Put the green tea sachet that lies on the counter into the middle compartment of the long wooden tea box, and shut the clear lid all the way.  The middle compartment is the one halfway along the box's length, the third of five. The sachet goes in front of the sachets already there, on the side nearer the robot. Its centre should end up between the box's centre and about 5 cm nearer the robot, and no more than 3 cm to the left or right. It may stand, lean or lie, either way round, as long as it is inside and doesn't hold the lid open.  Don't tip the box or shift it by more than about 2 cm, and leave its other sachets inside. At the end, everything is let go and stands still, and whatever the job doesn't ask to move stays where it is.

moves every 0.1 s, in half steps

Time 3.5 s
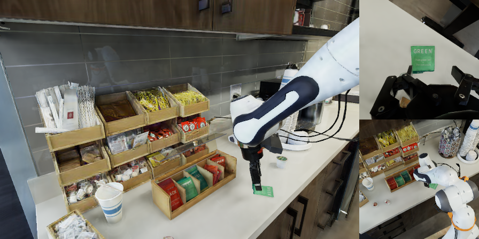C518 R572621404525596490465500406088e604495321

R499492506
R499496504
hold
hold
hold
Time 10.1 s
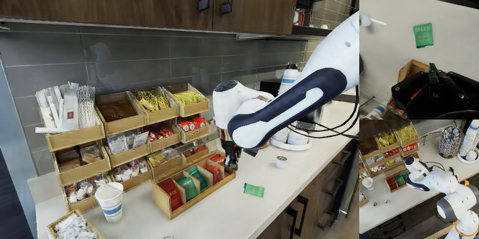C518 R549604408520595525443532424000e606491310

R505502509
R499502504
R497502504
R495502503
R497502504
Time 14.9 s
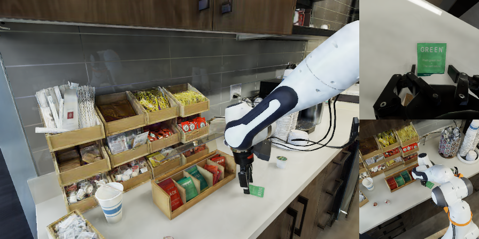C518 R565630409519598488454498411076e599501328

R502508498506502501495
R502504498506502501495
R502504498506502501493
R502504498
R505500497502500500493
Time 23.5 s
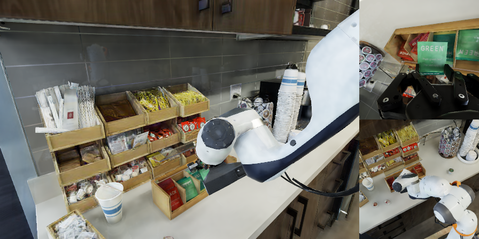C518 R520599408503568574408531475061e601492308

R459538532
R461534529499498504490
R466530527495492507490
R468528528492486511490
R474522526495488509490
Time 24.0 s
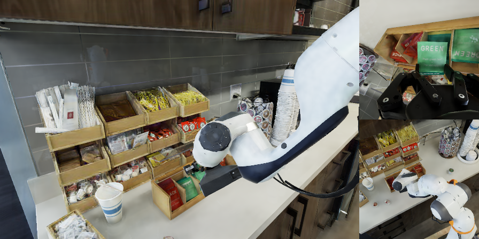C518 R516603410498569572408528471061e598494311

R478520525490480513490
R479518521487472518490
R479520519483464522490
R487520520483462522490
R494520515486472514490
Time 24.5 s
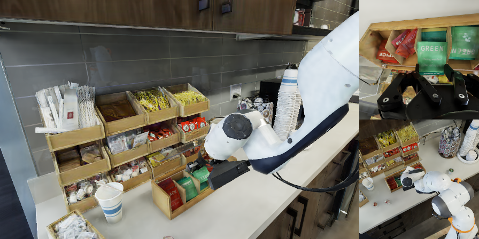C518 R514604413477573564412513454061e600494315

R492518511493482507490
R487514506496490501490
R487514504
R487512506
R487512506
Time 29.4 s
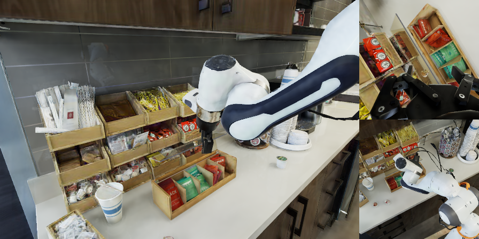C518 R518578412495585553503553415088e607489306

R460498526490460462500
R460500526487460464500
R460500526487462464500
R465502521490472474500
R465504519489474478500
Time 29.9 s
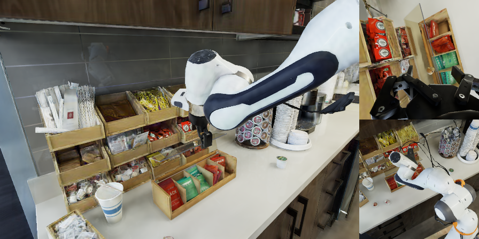C518 R515576416503587550533547418088e602492310

R467506515487474478500
R470504514487476478500
R468504513487474478500
R467504515487472478500
R468504513485474480500
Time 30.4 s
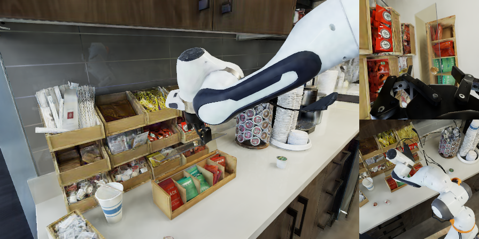C518 R513575419508587548552538423088e598494313

R472506510488482486500
R475508506489490492500
R477510503490494497500
R480510499492498499500
R482508499492498501500
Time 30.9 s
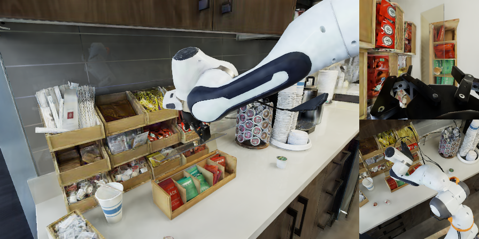C518 R511575420509588547558533426088e596496315

R482508497492498501500
R486508500494500501500
R490506500
R495504503
hold
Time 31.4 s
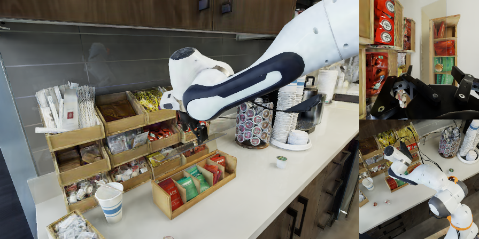C518 R509576420509589544558531425088e595497317

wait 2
R503498496
R503498496
R503498496
R503498496
R503498496
R503498496
R503498496
R500524500495500495500
R498548502489498492500
R493570507486498488500
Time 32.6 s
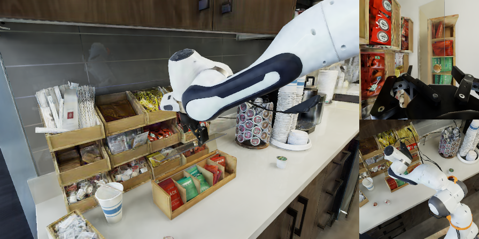C518 R510579419511590541559528424088e594498318

R486584514484498487500
R488578510489498492500
R494566501496500499500
R506542489509500509500
R513524478521500519500
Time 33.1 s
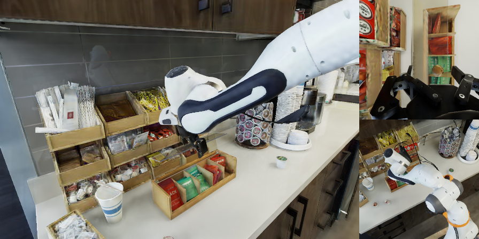C518 R509591419513592537560523423088e591501321

R525514471533500525500
R538506465542502531500
R545508458544502533500
R546512452543500535500
R544522448541500536500
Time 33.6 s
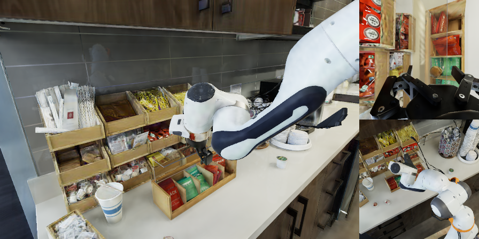C518 R512593417498580560554552433088e598494314

R538528447539500536500
R532534448535500536500
R523528455524498530500
R516530458524498530500
R513536466528498532500
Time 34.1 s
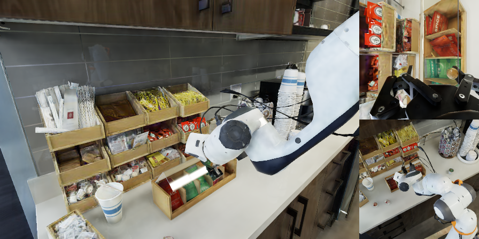C518 R517599412486563576543573447088e602492311

R511544467533496535500
R510554473532498531500
R506560477526498528500
R497560481515498520500
R492556487508498513500
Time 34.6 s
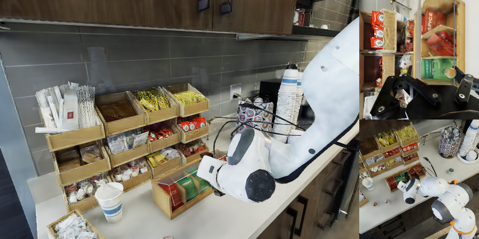C518 R520607409477546586530587462088e599493311

R496548483503496507500
R501540480501496504500
R508528471
R516518464
R520494459494496499500
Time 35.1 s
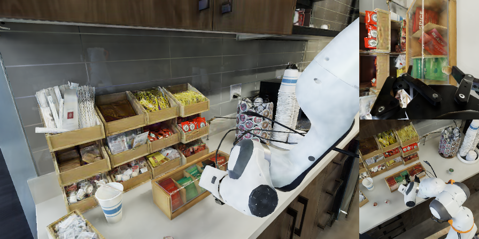C518 R521613407477545587529588462088e597494312

R525470453487496494500
R525430455476496484500
R529404456467496477500
R525412465470496481500
R520440475481494489500
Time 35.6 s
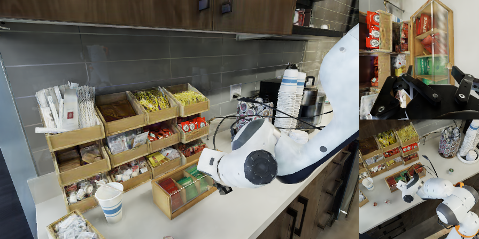C518 R523601403483557580536580452088e605490306

R519478479489494494500
R517508478492494497500
R513520482492496497500
R511516483492496499500
R508512487494496499500
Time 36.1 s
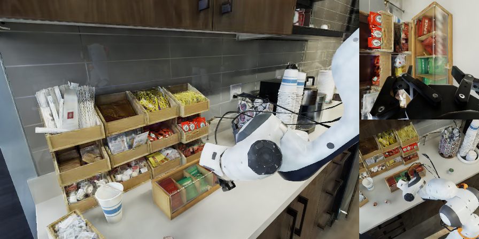C518 R524599401483559579539578450088e609488304

R505508491494496499500
R505502493
R503498496
R502496498
R500496498
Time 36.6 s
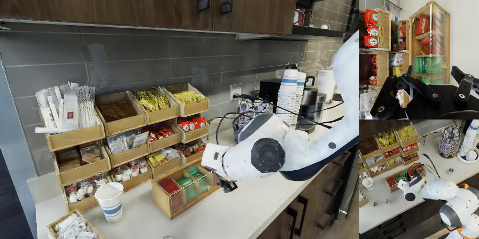C518 R525600400482561577540576449088e609488304

hold
hold
hold
hold
hold
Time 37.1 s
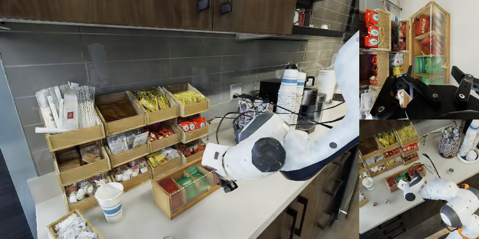C518 R525600400482561577540576449088e609488303

hold
hold
hold
hold
hold
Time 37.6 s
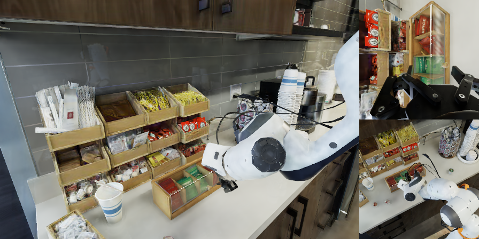C518 R525600400482561577540576449088e609488303

hold
hold
hold
hold
hold
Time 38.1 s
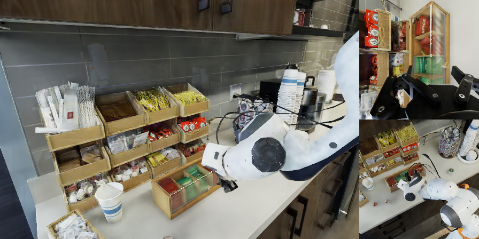C518 R525600400482561577540576449088e609488303

done
